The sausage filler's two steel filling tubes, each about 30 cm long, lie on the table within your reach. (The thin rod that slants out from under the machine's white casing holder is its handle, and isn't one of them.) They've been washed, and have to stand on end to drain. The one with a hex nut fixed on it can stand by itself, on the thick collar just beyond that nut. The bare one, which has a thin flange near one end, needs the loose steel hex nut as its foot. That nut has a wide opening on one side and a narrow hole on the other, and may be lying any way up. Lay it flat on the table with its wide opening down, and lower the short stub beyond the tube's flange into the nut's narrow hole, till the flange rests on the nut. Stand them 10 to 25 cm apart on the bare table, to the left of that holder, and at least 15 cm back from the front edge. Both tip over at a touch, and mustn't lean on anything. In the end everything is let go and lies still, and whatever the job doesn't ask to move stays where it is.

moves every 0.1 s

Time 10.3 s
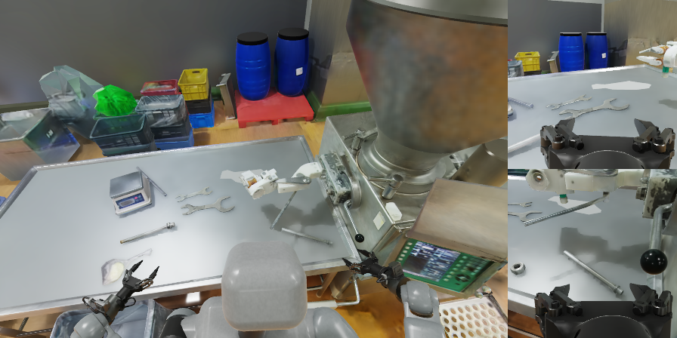C546 R600751358464561571590502544090e603712216 L377748349531528591595498468089e412765230

L494506508498502504460
L488512517496505507460
L477522532493510513460e438468505
L469531543490513518479e421454514
L466538546487514519490
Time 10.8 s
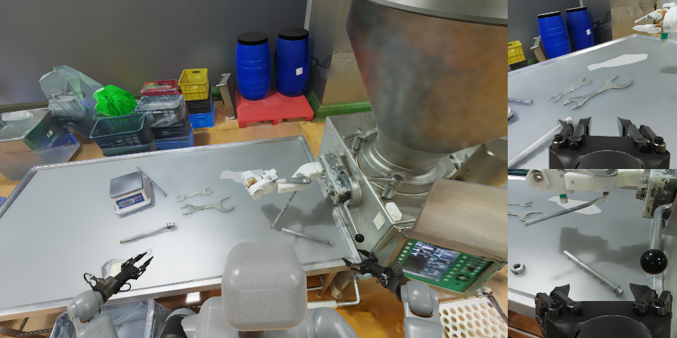C546 R600751358464561571590502544089e603712216 L366757363536545581587514453039e388752236

L464539547487513519500
L463537548488513520500
L463536548488513520500e444437553
L462536547488513520500e450425559
L472534541489512516500
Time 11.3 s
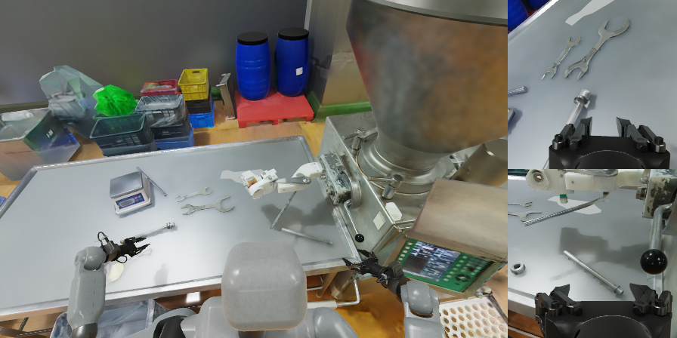C546 R600751358464561571590502544089e603712216 L350774388533572561565529429038e359725260

L473525523492507512500
L468522507493503510500
L476520518493505510500
L472526537491510515500e521564571
L474526554491513517500e529560592
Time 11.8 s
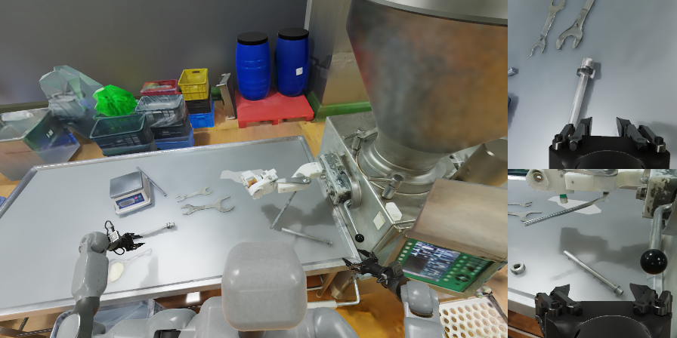C546 R600751358464561571590502544089e603712216 L336787395524586546550530419038e357719280

L473523561491514519500e533533604
L480513549493510514500e526509581
L488504530496504507500e516495548
L489503507498500503500
L498502502
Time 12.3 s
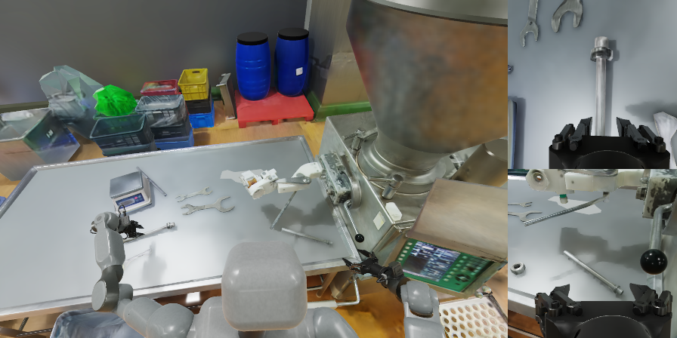C546 R600751358464561571590502544089e603712216 L328792411513593535534529411038e365726308

hold
hold
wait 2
L501509505
L502519509
L504533514499501500500
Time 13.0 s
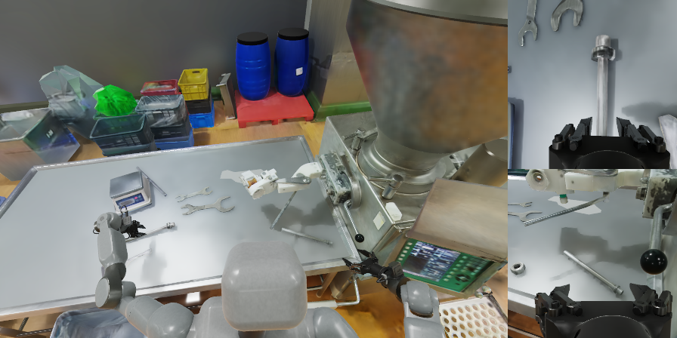C546 R600751358464561571590502544089e603712216 L329798414514592536534530411038e367726312

L503540517
L504537514
L502530508
L499519504
L500512501
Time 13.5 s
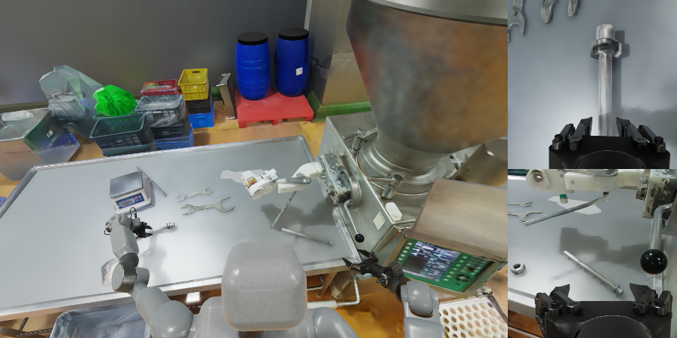C546 R600751358464561571590502544089e603712216 L330812420514592535533529410038e374727324

L498504499
L499502499
hold
hold
L500500500500501500462
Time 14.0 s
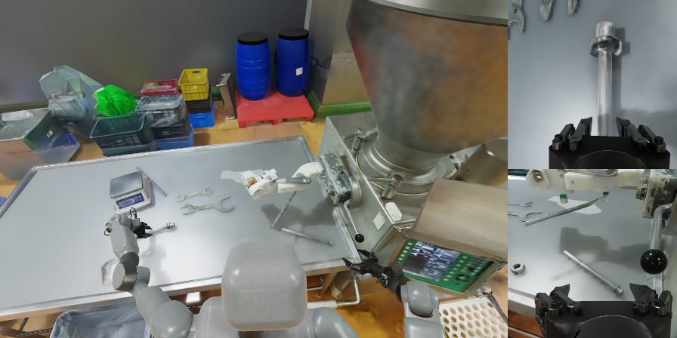C546 R600751358464561571590502544089e603712216 L330812420514592535534529410032e375727325

L500500500500501500462
L500500500500500500474
L500500500500500500481
L500500500500500500481
L499500499500500500481
L500500499
hold
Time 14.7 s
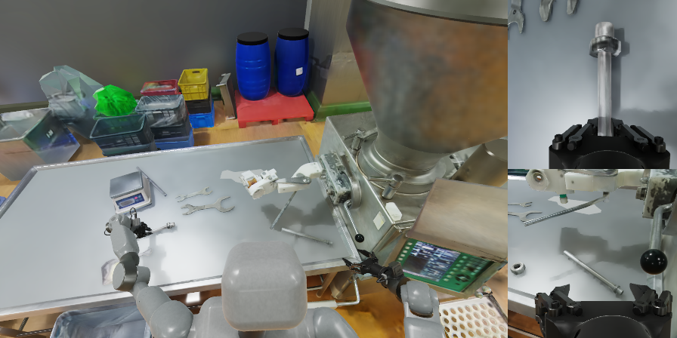C546 R600751358464561571590502544089e603712216 L330812420514592535533529410020e375727325

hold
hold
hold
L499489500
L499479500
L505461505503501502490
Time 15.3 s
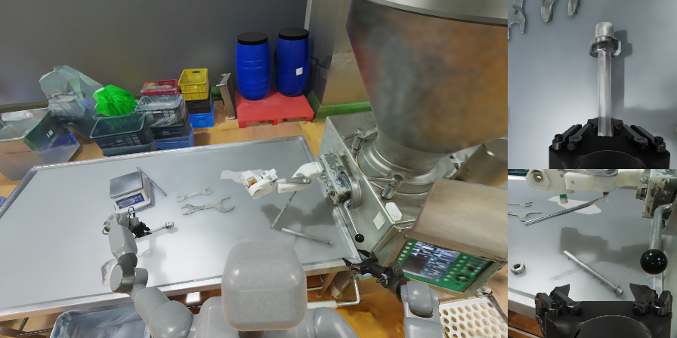C546 R600751358464561571590502544089e603712216 L330808418514593534534528410020e373727321

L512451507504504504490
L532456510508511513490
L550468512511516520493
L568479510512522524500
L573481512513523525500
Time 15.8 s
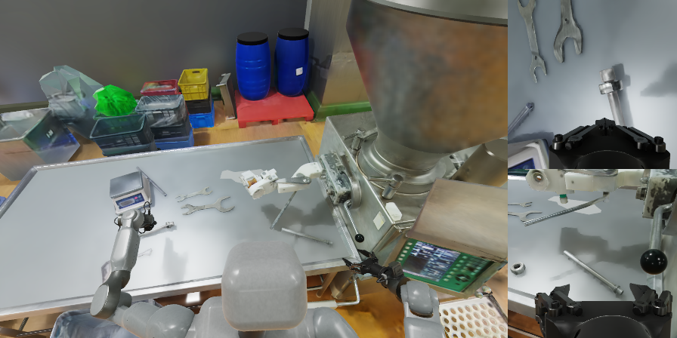C546 R600751358464561571590502544089e603712216 L347790424494588547503547412000e364729302

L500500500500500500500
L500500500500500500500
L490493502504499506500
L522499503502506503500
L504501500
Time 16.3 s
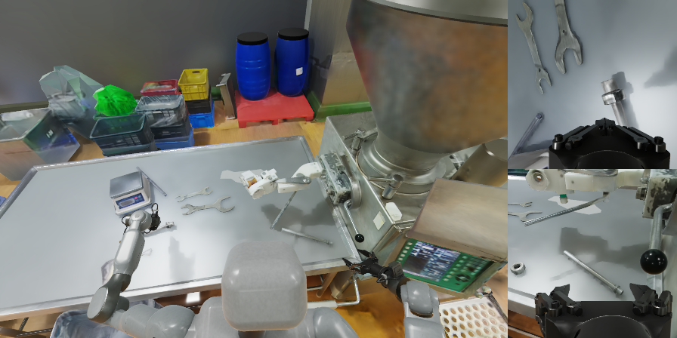C546 R600751358464561571590502544089e603712216 L350790424492587549498549413000e363729299

hold
hold
L490501496497496498538
L480503492494491496538
L461507486490483492530
L448511481487478488511
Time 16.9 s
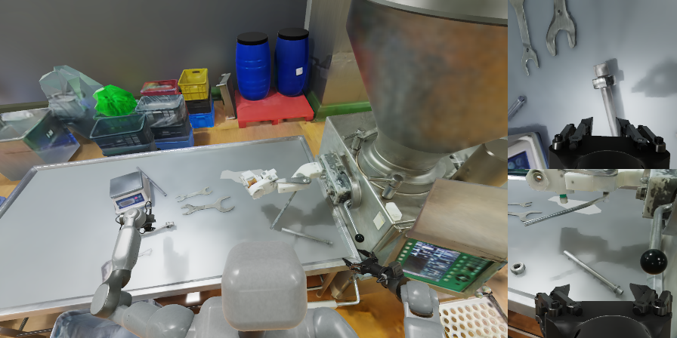C546 R600751358464561571590502544089e603712216 L340792419492592538516538409037e364728304

L454520489490481491500
L469529498493487494500
L488539505496495497500
L493539508499498498500
L497534507
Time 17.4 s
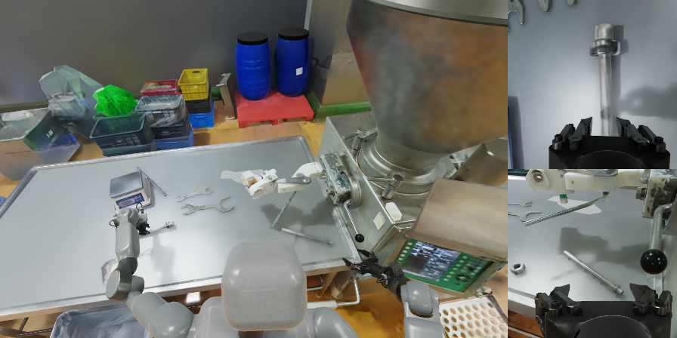C546 R600751358464561571590502544089e603712216 L329807420495595530531530410038e371730317

L498527506
L498517504
L499511501
L499504501
L500503500
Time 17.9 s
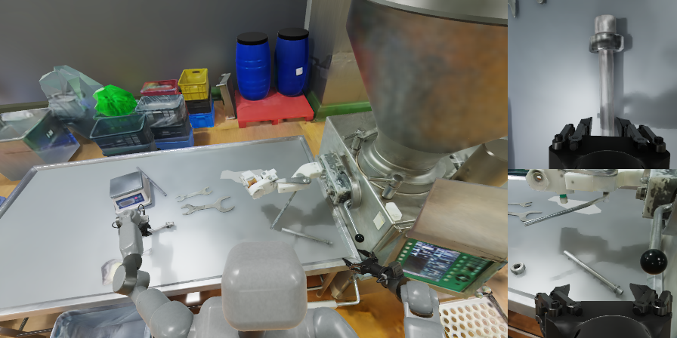C546 R600751358464561571590502544089e603712216 L328812421495595530532529410038e374730322

L501503499
L501504499
L501504499
L501503499
L501503499
L501504499
L501504499499500501462
L501503499499500501462
L502502500500500500474
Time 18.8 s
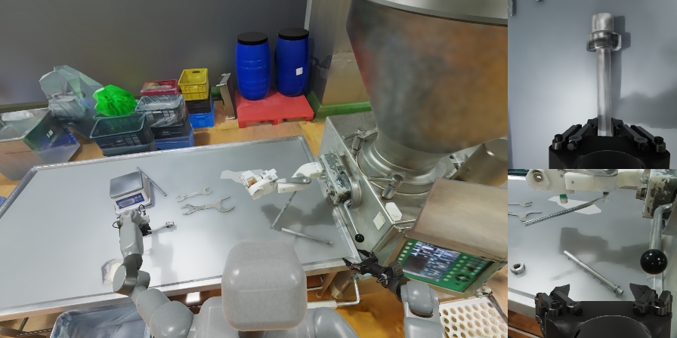C546 R600751358464561571590502544089e603712216 L328813421494596529532529410020e374730322

L501501501500500500481
L501501501500500500481
L501501501500500500481
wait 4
L501490500
L501479500
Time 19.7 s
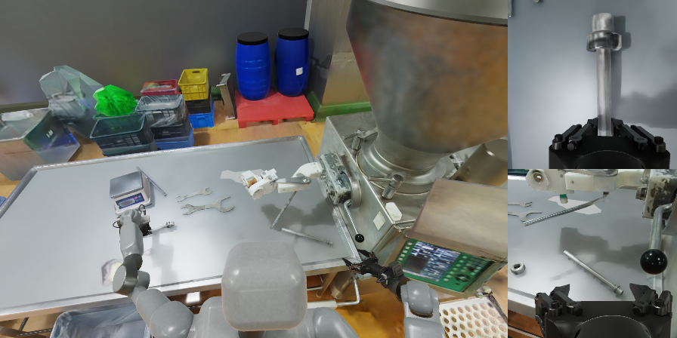C546 R600751358464561571590502544089e603712216 L329812420495596528532528409020e374730320

L504460503502502502490
L508447506504503504490
L529453510508510512490
L548464512511515519490
L565476512512520523490
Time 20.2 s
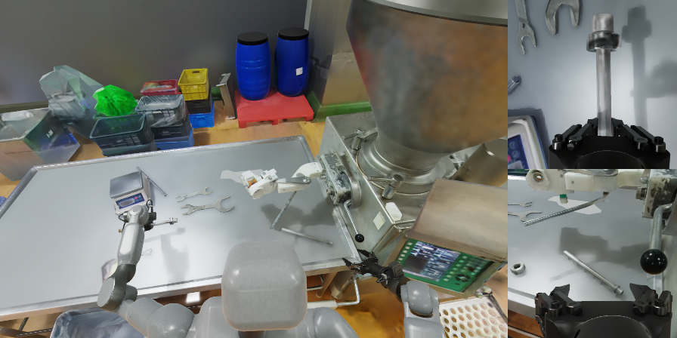C546 R600751358464561571590502544089e603712216 L340794423480590539513542410020e366730308

L569478513513522524490
L568479510513521524490
L568479509513521524490
L568480510514521524490e503512493
L568481509514520524490e507515498
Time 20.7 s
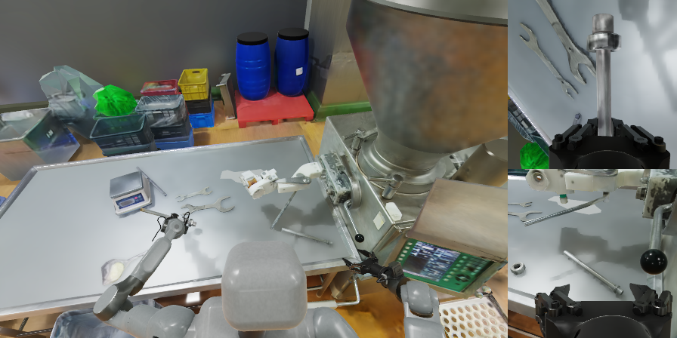C546 R600751358464561571590502544089e603712216 L371784430462564566460553425020e365733300

L569482509513520523490
L568481509513520523490
L565480509513519523490
L566482509513519523490
L565481509513519523490e515518508
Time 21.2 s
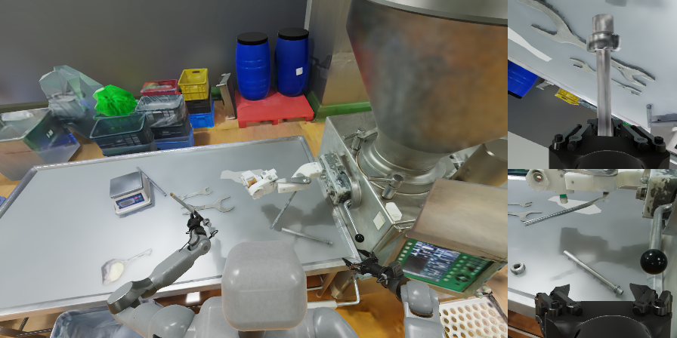C546 R600751358464561571590502544089e603712216 L404776436468531590418538458020e370740304

L564481509513519523490e515517508
L562483508513519523490
L561483509513518524490
L550490509511515520490
L540498507509512516490
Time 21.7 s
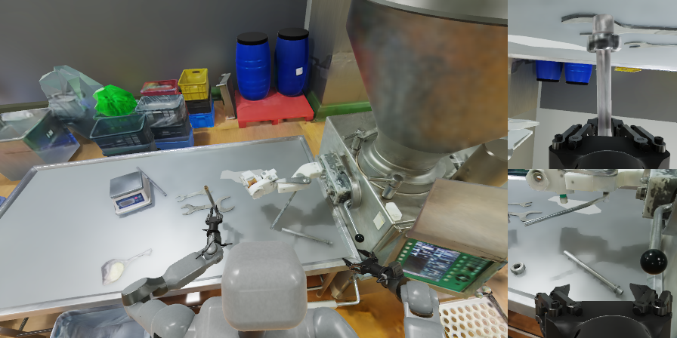C546 R600751358464561571590502544089e603712216 L435770440492504600400505492020e376746309

L517511504505506509490
L505517503502502503490e509512499
L498514502e507511497
L499508502
L498498503
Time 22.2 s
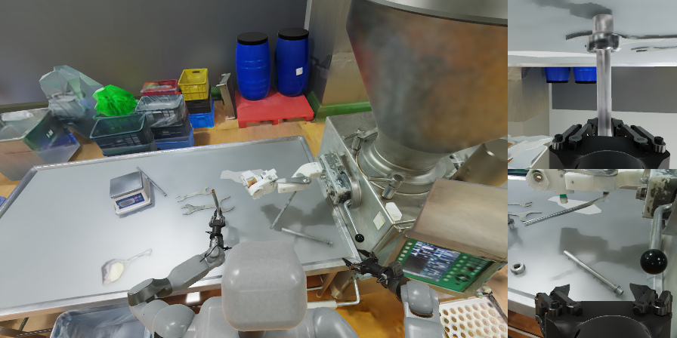C546 R600751358464561571590502544089e603712216 L438778441495502600400500495020e380749310

L499495502
L499493501
L499493502
L499493502
L499495501
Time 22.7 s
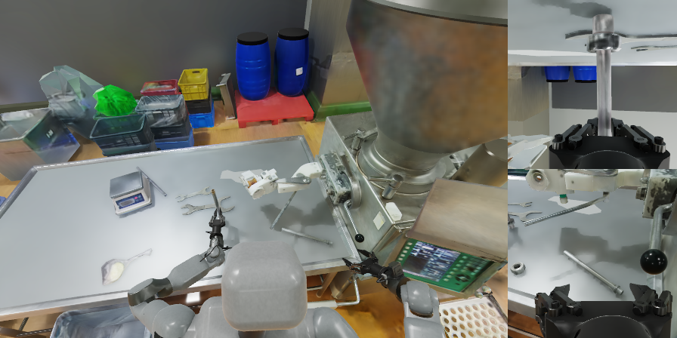C546 R600751358464561571590502544089e603712216 L438777441495501600400500495020e380749310

L500496501
L500498501
L500498500
hold
hold
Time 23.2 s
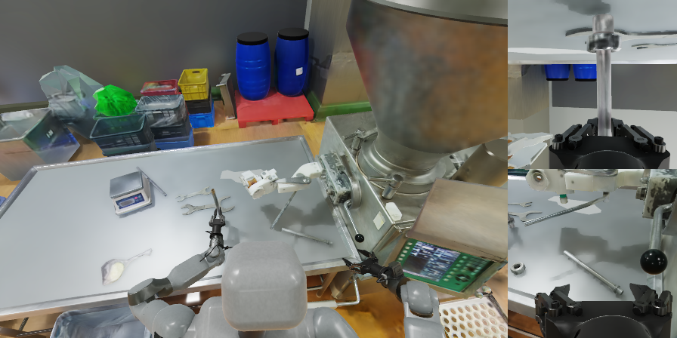C546 R600751358464561571590502544089e603712216 L438777441495501600400500495020e380749310

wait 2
L499502500
L499504500500500501490
L500504500
L501506500
L502507499500500501490
L501506499
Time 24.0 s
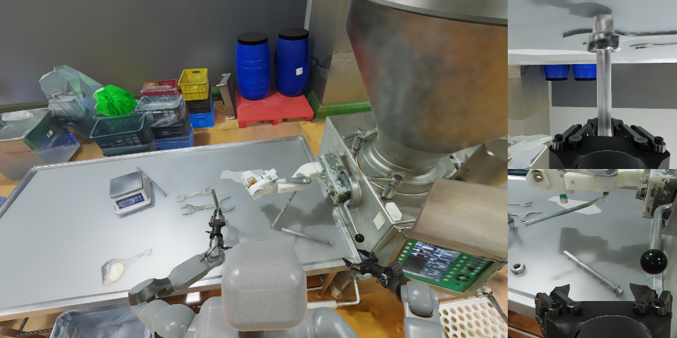C546 R600751358464561571590502544089e603712216 L437778442495500600400498495020e380750310

L501506499
L501506499
L502506499
L502507499
L502508499
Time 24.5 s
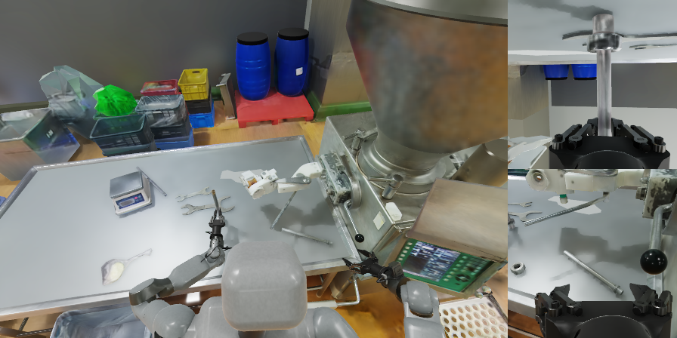C546 R600751358464561571590502544089e603712216 L437778442495499600400498495020e381750310

L502509499
L501510499
L501512498
L500500500500500500490
hold
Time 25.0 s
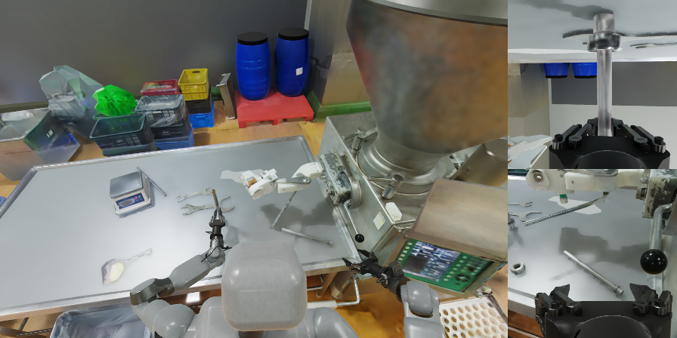C546 R600751358464561571590502544089e603712216 L437778442495498600400498495020e381750310

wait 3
L500501500500500500531
L500501500500500500531
L500502500500500500526
L500503499500500500508
L500503499
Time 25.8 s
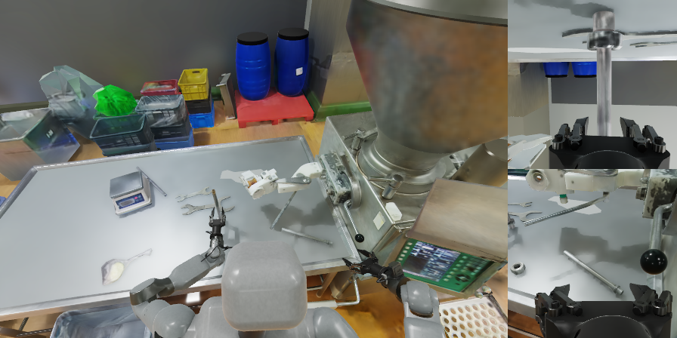C546 R600751358464561571590502544089e603712216 L437778442495498600400498495049e381750310

L501503499
hold
hold
L500498491500500500510
L500495482500500500510
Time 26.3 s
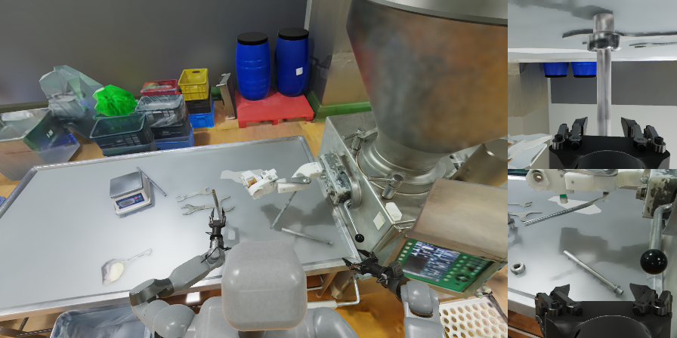C546 R600751358464561571590502544089e603712216 L437778440495498600400498494055e380750309

L501490466499500500507
L503486454
L506485447
L508486446499502499500
L520498451495507501513e485493474
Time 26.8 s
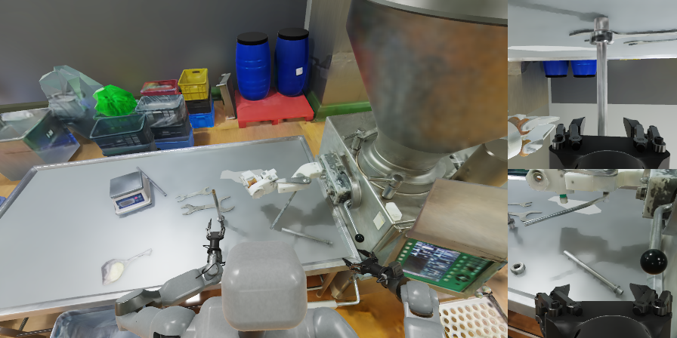C546 R600751358464561571590502544089e603712216 L439773417496500600400498496061e372746299

L533509455491511502513e489495479
L541518458487512503509
L547522460486514503500
L549523459485515503500
L547524459485515504500
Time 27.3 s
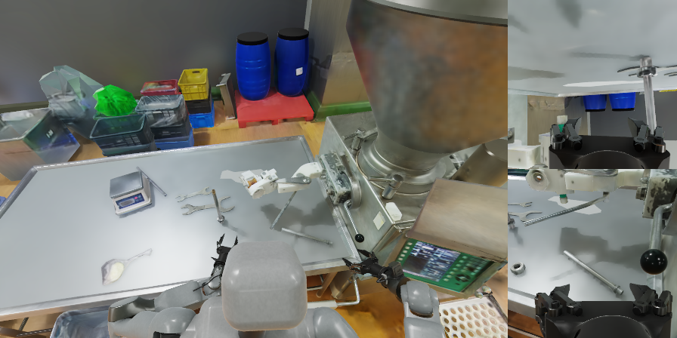C546 R600751358464561571590502544089e603712216 L461783397518524595402494520071e369744293

L548522460486515504500
L547523460486514503500e505508498
L548522460486514503500e508512500
L548523460485514503500
L543519465487513503500
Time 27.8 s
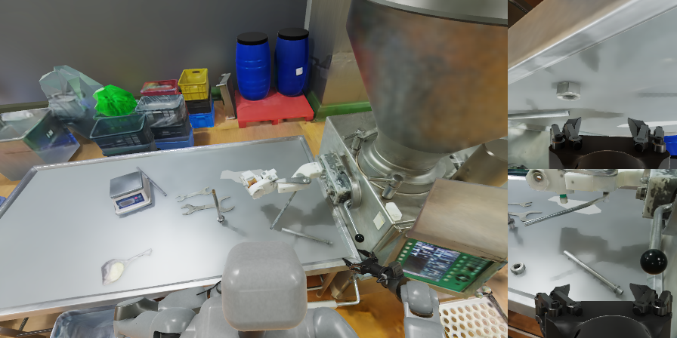C546 R600751358464561571590502544089e603712216 L486796378538549578411497545071e372748294

L538516469489512503500
L526511479492508502500
L517506487495505500500
L508502494498502500500
L502501498
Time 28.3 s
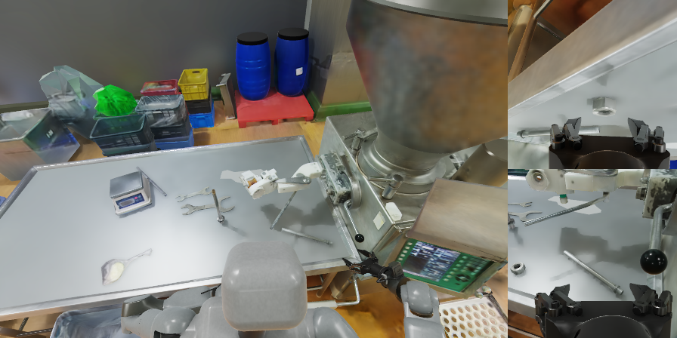C546 R600751358464561571590502544089e603712216 L496800370545557569416500555071e376751298

hold
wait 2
L505506507500501500500
L510511514500502500500
L515518526500503500500
L518523533500503501500
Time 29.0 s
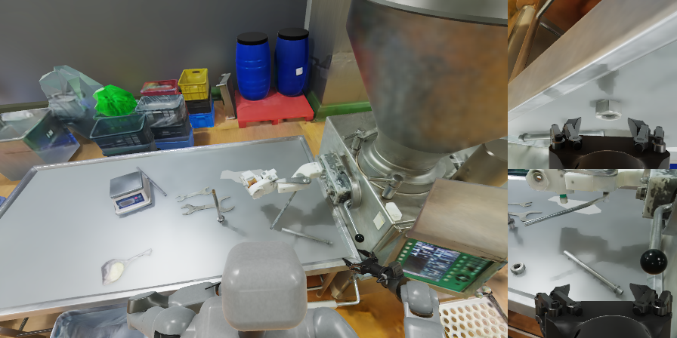C546 R600751358464561571590502544089e603712216 L501806376548557566419501558071e380753301

L515522532
L512519524
L508513515
L505507510
L502502505
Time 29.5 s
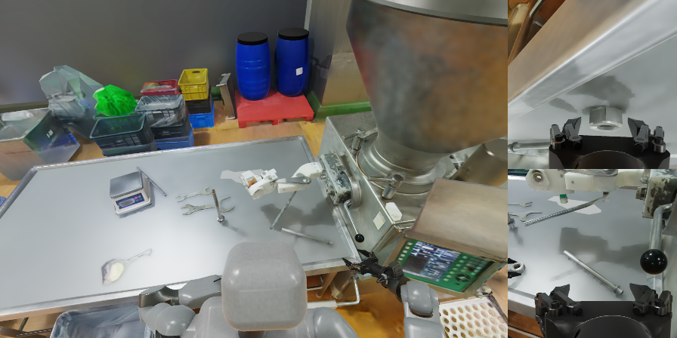C546 R600751358464561571590502544089e603712216 L506813385547558566419500558071e386757307

L500500502
hold
hold
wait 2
L500499501500500500460
L500500501500500500460
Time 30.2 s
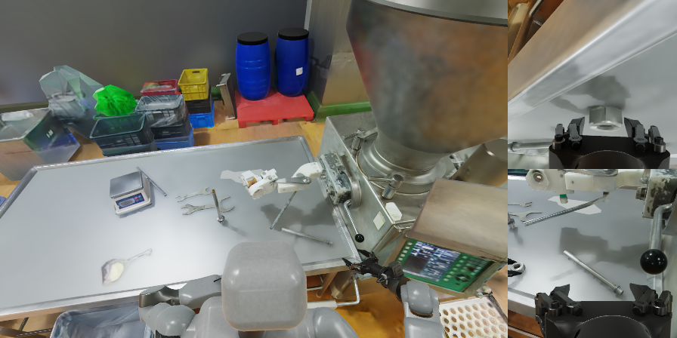C546 R600751358464561571590502544089e603712216 L506813385547558566419500558053e386757307

L500500501500500500460
L500500500500500500460
L500500500500500500460
L500500500500500500460
hold
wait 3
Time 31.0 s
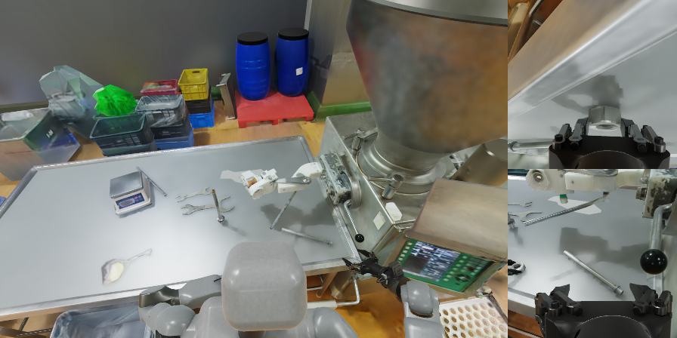C546 R600751358464561571590502544089e603713216 L506812385547558566419500558046e386757307

R489503504504495497460 L500489500
R479505508508490494460 L500478500
R457511514514480491470e504502504 L493466505
R443514519519473487489e511505510 L485462508
R435519520520471486500 L464473516
